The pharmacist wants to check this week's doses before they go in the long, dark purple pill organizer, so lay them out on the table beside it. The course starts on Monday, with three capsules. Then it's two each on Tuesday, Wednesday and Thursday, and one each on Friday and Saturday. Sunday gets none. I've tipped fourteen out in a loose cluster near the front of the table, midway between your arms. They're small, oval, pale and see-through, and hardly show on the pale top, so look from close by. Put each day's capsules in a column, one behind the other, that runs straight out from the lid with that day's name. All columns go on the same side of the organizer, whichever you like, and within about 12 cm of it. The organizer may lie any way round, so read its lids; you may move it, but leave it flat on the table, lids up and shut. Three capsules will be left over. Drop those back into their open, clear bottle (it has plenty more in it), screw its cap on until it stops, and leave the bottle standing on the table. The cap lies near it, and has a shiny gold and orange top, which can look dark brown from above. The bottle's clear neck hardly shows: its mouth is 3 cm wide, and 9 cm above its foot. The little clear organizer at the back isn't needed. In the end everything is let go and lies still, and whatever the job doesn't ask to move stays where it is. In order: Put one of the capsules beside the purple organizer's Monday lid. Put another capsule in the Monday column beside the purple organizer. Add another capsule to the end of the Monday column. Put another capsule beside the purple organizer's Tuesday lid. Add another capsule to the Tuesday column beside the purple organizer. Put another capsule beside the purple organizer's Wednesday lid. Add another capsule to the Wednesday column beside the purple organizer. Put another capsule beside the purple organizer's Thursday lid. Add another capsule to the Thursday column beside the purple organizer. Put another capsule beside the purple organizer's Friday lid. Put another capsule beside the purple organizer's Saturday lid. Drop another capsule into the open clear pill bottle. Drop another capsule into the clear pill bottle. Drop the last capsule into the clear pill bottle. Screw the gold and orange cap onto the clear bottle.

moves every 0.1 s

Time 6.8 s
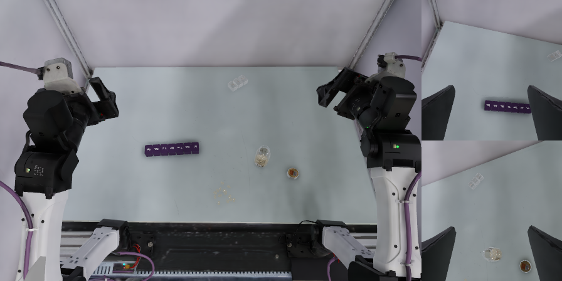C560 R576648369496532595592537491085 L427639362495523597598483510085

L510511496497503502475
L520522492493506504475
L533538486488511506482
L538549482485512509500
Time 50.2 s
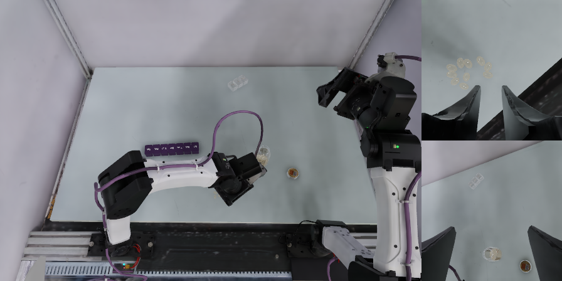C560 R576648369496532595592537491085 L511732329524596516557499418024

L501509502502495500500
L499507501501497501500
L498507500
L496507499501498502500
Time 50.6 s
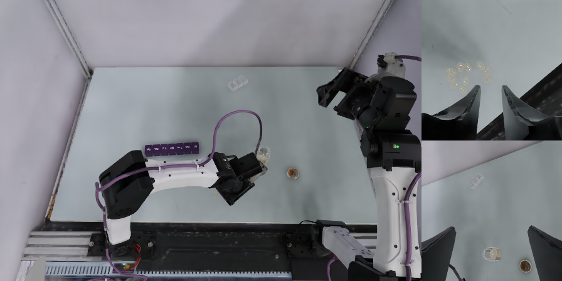C560 R576648369496532595592537491085 L512733330525595517560499420024

L496507499501498502500
L496507499
L496507499
L496505499
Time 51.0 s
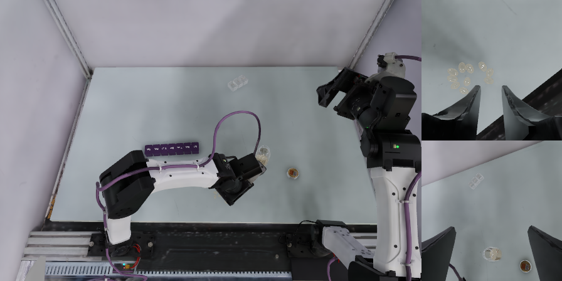C560 R576648369496532595592537491085 L512734330524595518562500421024

L498503499
hold
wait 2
L499504500
L498508500
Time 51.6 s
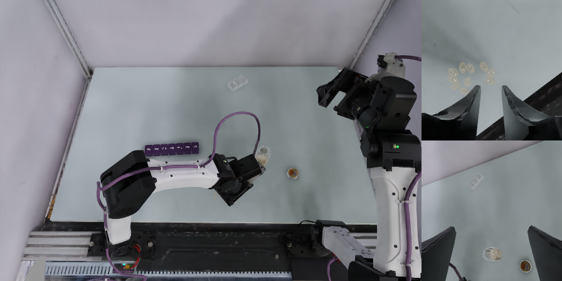C560 R576648369496532595592537491085 L511735330523596519562501421024

L498510500
L499509501
L501509502
L502509502
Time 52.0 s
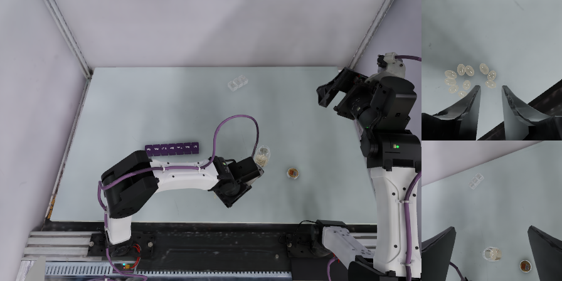C560 R576648369496532595592537491085 L510738330522596518562501421024

L501509502
L501507501
L501503502
L502500502
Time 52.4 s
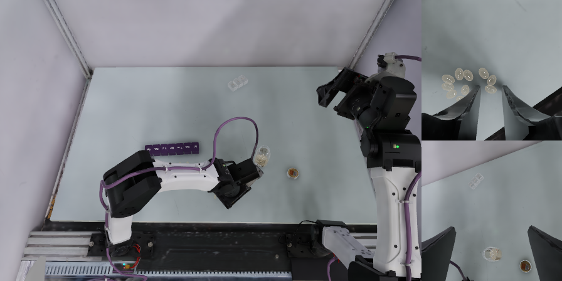C560 R576648369496532595592537491085 L510740330522596519562501421024

L502500502
hold
hold
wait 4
L501499500500501500482
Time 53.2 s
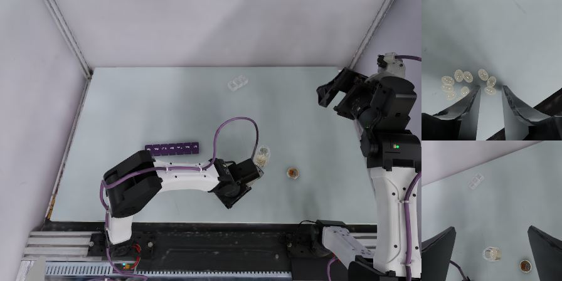C560 R576648369496532595592537491085 L510740330522596519562501421022

L501499500500501500482
L501499500500501500487
L501498500500501500495
L501498500500500500495
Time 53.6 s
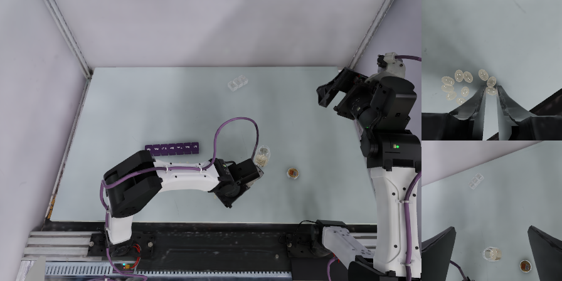C560 R576648369496532595592537491085 L510741330522596519562501421012

L501499500500500500495
L501495500
L501490500
L501483500
L501476501
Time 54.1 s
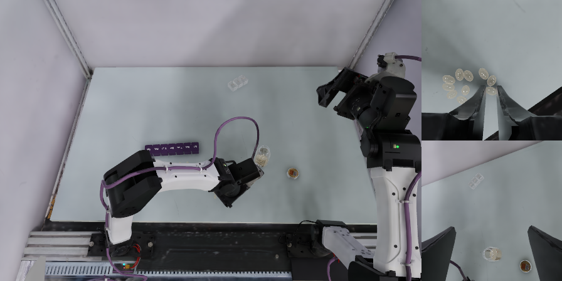C560 R576648369496532595592537491085 L511739330522596518561501421012

L494470506
L485466510500498499490
L466471522500495499490
L451475535500491498490
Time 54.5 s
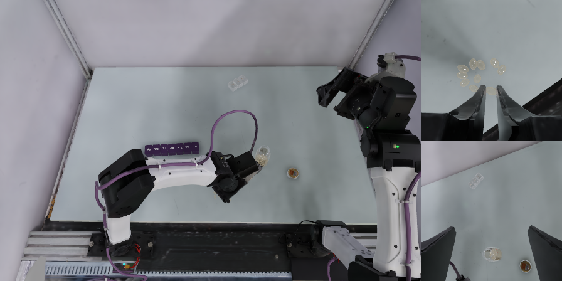C560 R576648369496532595592537491085 L507734334521596519563502422012

L439482543500489498490
L431492541499490500490
L433497537499492500490
L436497535499494500490
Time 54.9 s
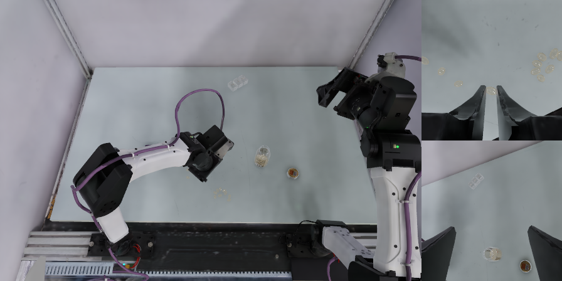C560 R576648369496532595592537491085 L489732348518596522573502432012

L441497533499494499490
L446497533500495498490
L463508520500498498490
L478518509
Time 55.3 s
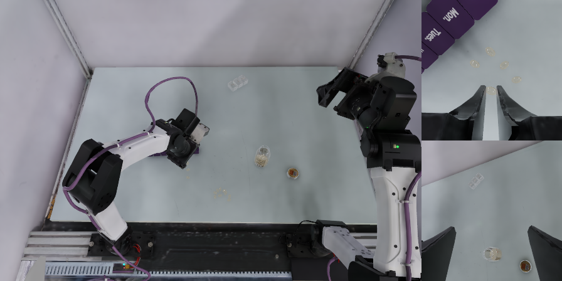C560 R576648369496532595592537491085 L470733361514596523580503440012

L493520500500503497490
L501518498500503497490
L503514499500501497490
L502512499
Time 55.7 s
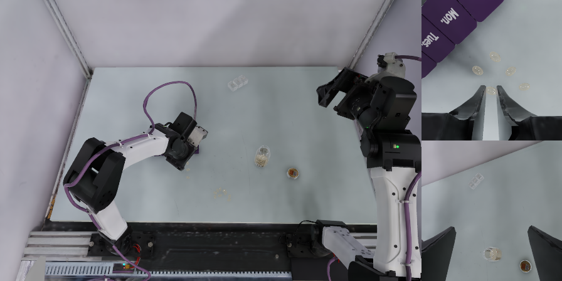C560 R576648369496532595592537491085 L470737361515596524578503438012

L501509497
L500507497
L500505496
L499505495
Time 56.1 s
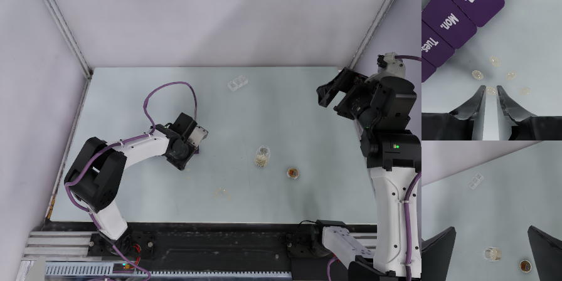C560 R576648369496532595592537491085 L470738362516596524578503438012

L499505495
L499505494
L499504495
L499502497
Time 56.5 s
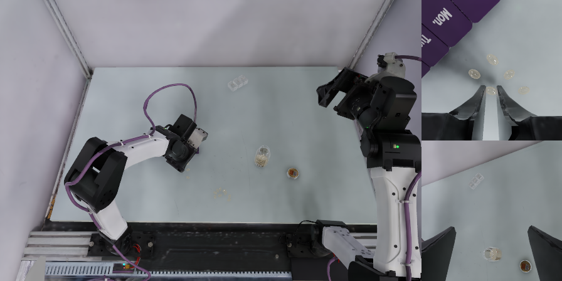C560 R576648369496532595592537491085 L470739360517596523578502437012

hold
hold
hold
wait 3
L500499500501500500514
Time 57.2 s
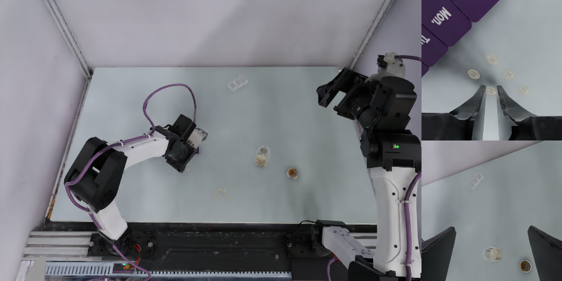C560 R576648369496532595592537491085 L470740360517596522578501438012

L500499500501500500513
L500499500501500500512
L500498501
L501498502
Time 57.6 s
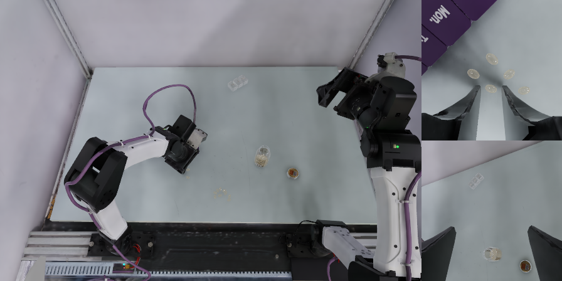C560 R576648369496532595592537491085 L470740360517596522578501438024

L500498501
L500498501
L500495501
L500491501
L500484501
L500477501
L508470496500497500500
L517466493500494500500
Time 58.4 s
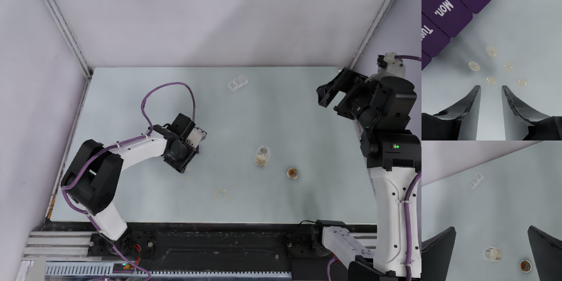C560 R576648369496532595592537491085 L470736359517596523579500438024

L536472482501487500500
L551481469500481500500
L560490461500475501500
L561493461499469501500
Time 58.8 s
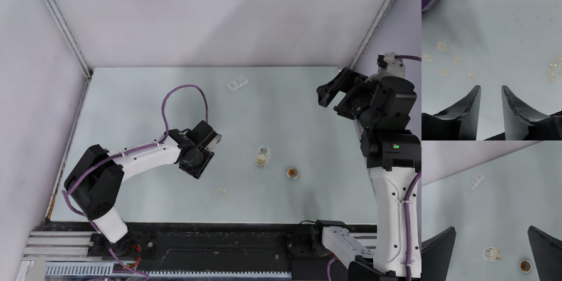C560 R576648369496532595592537491085 L483731351517595524583499444024

L560497465500465502500
L558501466500464503500
L551504468500466504500
L545506471500468504500
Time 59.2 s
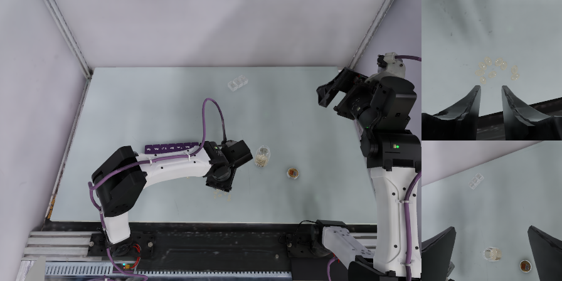C560 R576648369496532595592537491085 L506730337511596527595498469024

L526511483501475504500
L511516492502482504500
L498513500502488504500
L496508503502492504500
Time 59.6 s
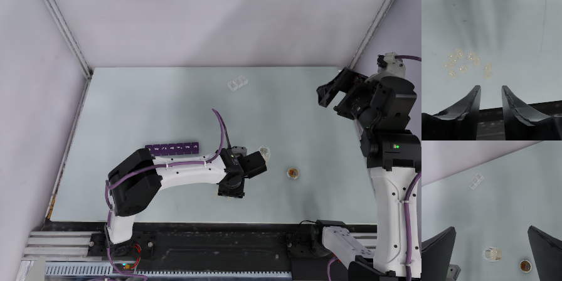C560 R576648369496532595592537491085 L512733333507596528599497485024

L495507502502495505500
L495507502502497505500
L495507502502498505500
L494507502502499505500
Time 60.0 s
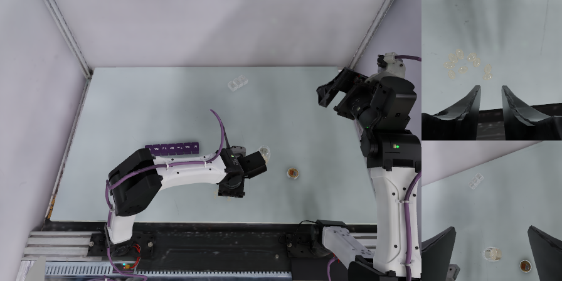C560 R576648369496532595592537491085 L512733333506596529599498488024

L495506501502499505500
L496503501501500504500
L497500500
L500498500
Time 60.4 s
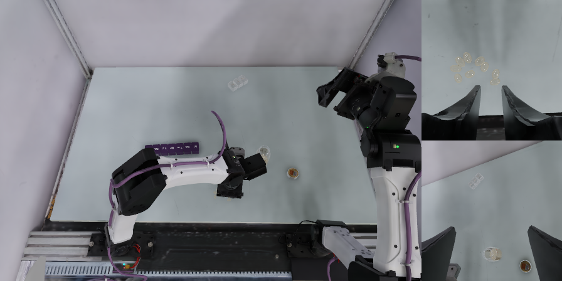C560 R576648369496532595592537491085 L510735334501596529599503489024

L503496500
L504496500
L504497500
L503498500
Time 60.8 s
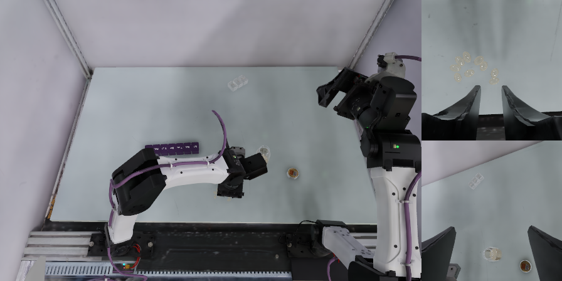C560 R576648369496532595592537491085 L511734334501595530599503488024

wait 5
L501505499
L501508498
L502511498
L502513498
L500516498
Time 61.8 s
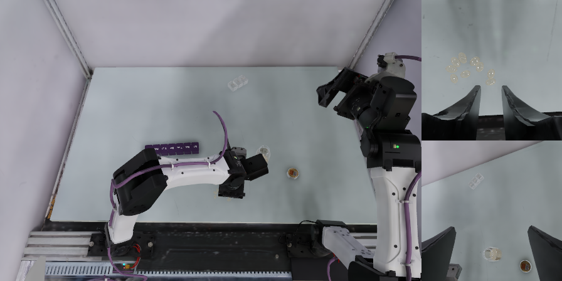C560 R576648369496532595592537491085 L512735334502595530599502488024

L499517498
L497518498
L495517497
L494514497
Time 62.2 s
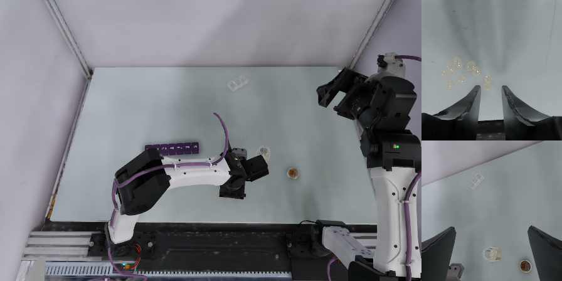C560 R576648369496532595592537491085 L513737334503595530599501488024

L495512497
L495510497
L494510497
L494510497
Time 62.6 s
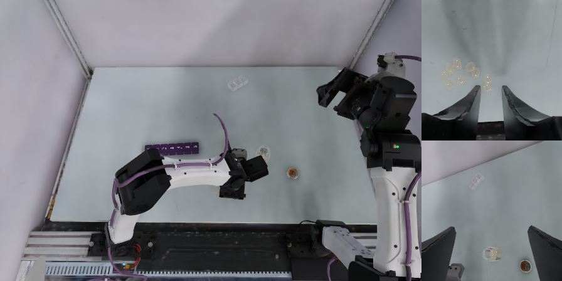C560 R576648369496532595592537491085 L512738334503595530599501488024

L495509497
L497506498
L500503499
L500501500
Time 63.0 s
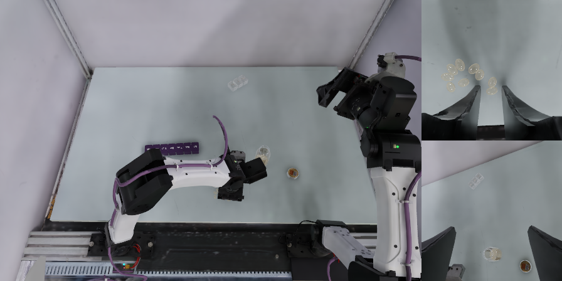C560 R576648369496532595592537491085 L511740333501595530599502488024

hold
hold
hold
hold
L500499499500499500482
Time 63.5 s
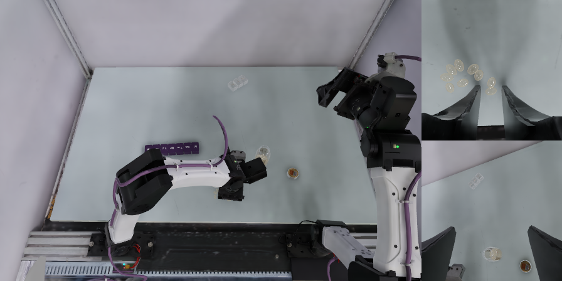C560 R576648369496532595592537491085 L511740333502595530599502488024

L500499499500499500482
L499500500500500500487
L499499500500500500495
L499500500500500500495
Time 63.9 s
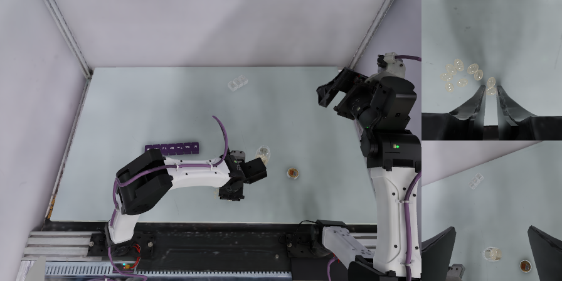C560 R576648369496532595592537491085 L511740333502595530599502489012

L499499500500500500495
L499496500
L499491500
L499484500
L499477500
L493469505
L488462510
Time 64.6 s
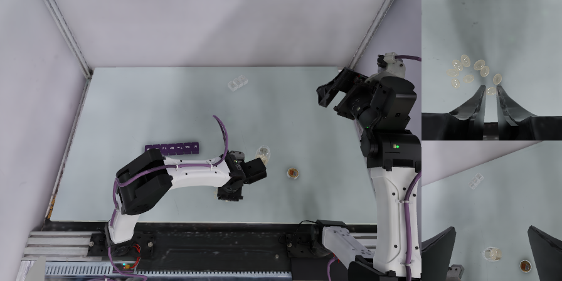C560 R576648369496532595592537491085 L510740333499596529599505489012

L473463524501499497490
L458467537502498496490
L444476545501497497490
L437487544
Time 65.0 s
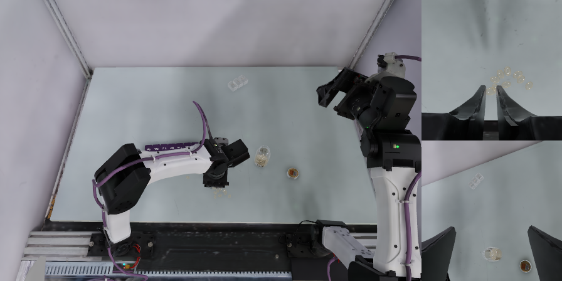C560 R576648369496532595592537491085 L499732341498596530600504494012

L442491542500501498490
L446491541501503497490
L448489543502503496490
L448488544503504495490
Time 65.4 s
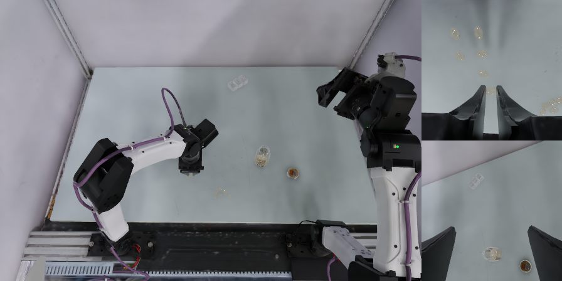C560 R576648369496532595592537491085 L476733355495596527600505500012

L450490543503504495490
L452493541503505496490
L469503530503506496490
L484513520503507497490
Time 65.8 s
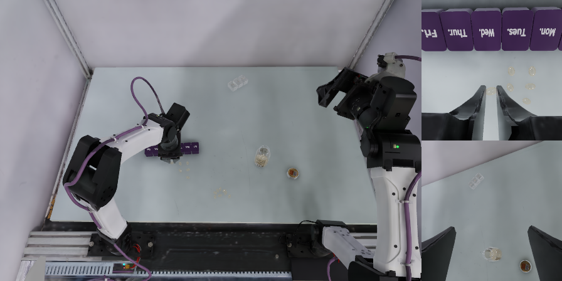C560 R576648369496532595592537491085 L461733365495596527600504503012

L498516510503507497490
L503516507502506497490
L505511507502504497490
L505508508503503497490
